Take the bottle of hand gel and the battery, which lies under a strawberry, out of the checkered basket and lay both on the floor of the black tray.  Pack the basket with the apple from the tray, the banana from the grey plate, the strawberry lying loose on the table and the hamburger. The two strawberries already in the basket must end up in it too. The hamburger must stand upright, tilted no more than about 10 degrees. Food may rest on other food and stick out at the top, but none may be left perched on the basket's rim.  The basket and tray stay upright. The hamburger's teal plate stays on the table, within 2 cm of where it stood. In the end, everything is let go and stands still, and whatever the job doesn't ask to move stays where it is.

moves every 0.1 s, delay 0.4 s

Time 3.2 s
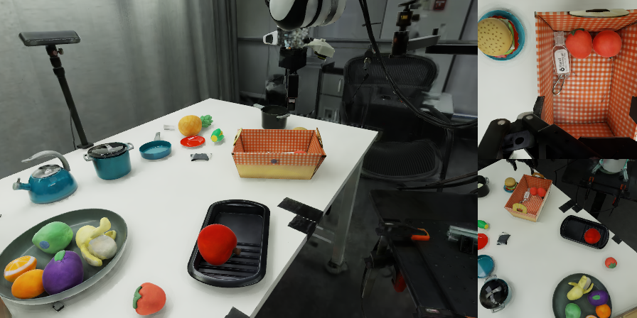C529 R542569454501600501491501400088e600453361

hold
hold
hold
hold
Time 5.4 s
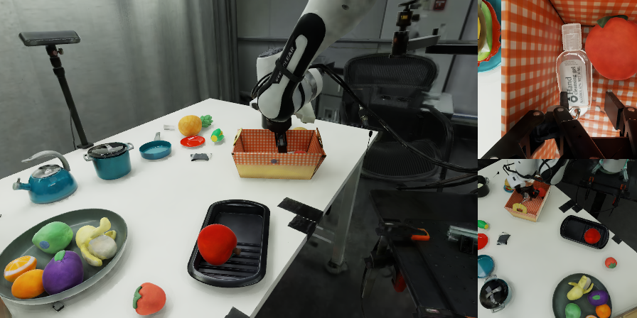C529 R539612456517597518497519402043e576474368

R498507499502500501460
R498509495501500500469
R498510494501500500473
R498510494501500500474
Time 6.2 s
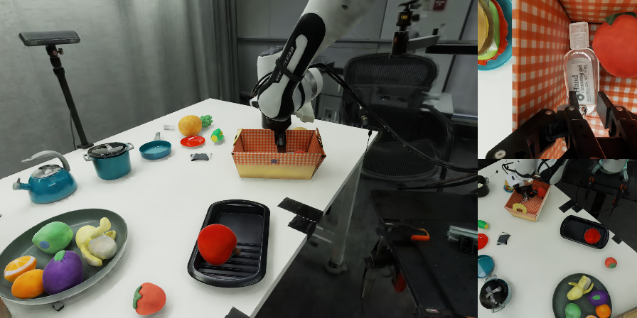C529 R539611458515597519496520402025e576474368

R499510494
R499510494
R499510494
R499510494
R499510494
R499510494
R499510494
R499510494
R499510494
R499510494
R499510494
R499510494
R499510494
R499510494
R497505497502499508517
R494500501503498515517
R496501500503498514517
R502500498502498509510
R503494496501498505500
R502492494501498503500
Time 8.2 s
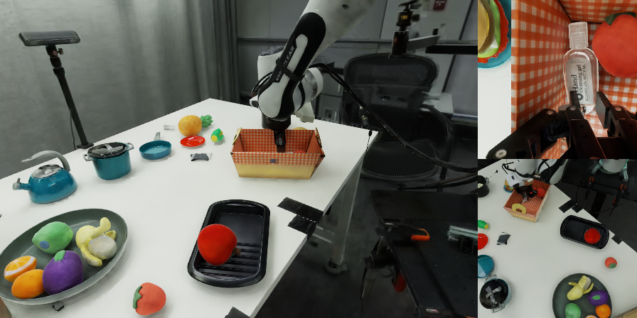C529 R538611459512597520495521402027e577474369

R502492494
R502492494
R502492494
R502493495
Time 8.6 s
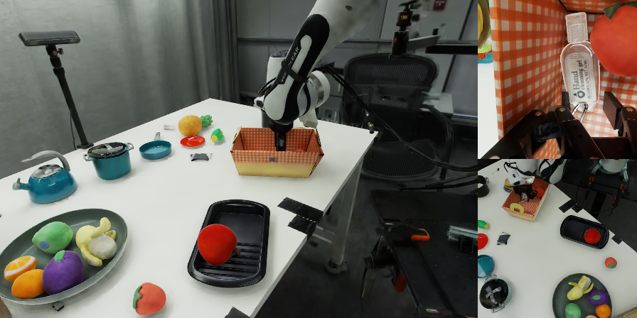C529 R537613460504598521494522403041e579473372

R501495497
R500497499
hold
hold
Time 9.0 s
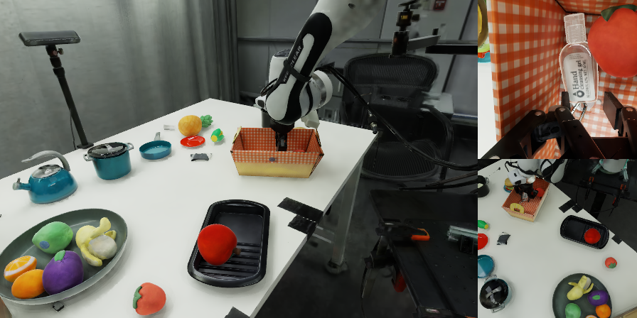C529 R537612459502597522495522403041e580472371

R500502501
R500502501
R500502501
R499502501
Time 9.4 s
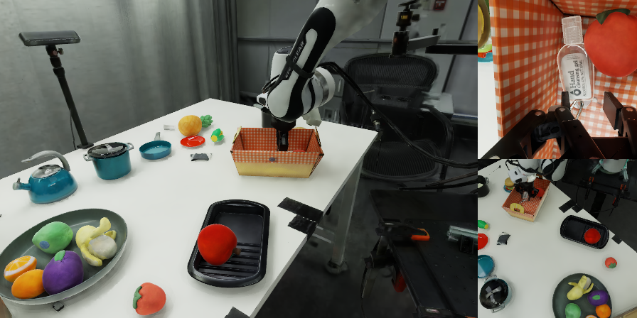C529 R537611458501598522495522403041e581471371

R499502502
R499502502
R499502502
R501503505501496500505
R502504508502492500505
R502504508502493500500
R503503506501496500500
R503502503
R501501502
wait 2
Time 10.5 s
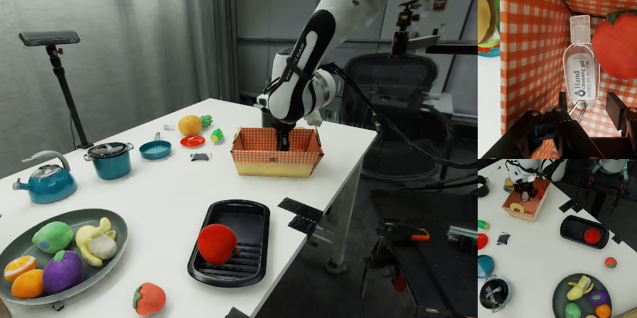C529 R538611459500597524500524403046e581471372

R501500502
R501500502
hold
hold
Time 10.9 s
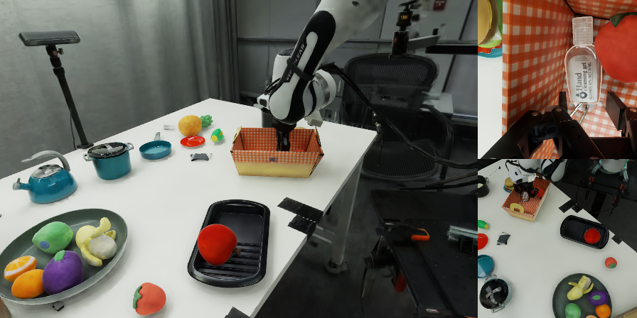C529 R538612460500597524501524403046e581471372

hold
hold
R500502500
R500505499
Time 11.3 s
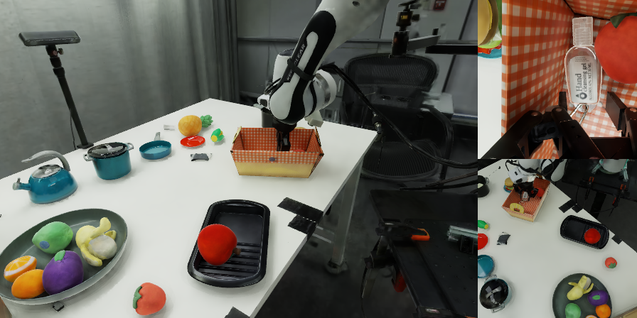C529 R538612460500597524501524403046e582471372

R500507499
R500509498
R500507498
R500505499
R499504499
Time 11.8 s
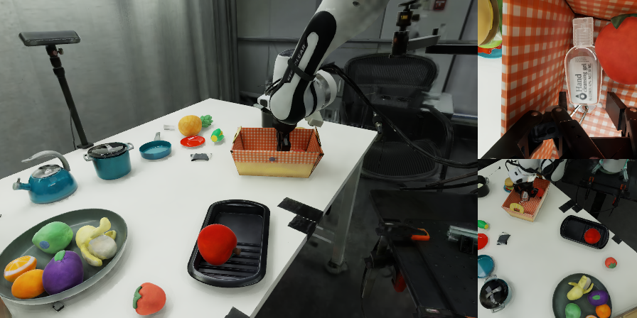C529 R538612460500597524502524403046e582472373

R499504499
R499504499500500500460
R499504499500500500460
R500504499500500499460
R501504499500501499466
